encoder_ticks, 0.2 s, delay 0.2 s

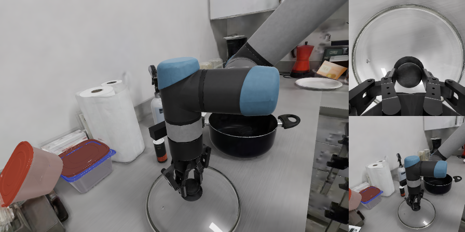R joints -163 -61 108 -137 -90 30, 510 294 85, 0 0 -100, -23 -97 0, 43. Camera 318 522 430, 61 -65 -45, -77 -63 -13
190,1349,3279,487,1024,2390,43

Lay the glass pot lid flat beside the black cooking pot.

191,1357,3281,480,1024,2390,3
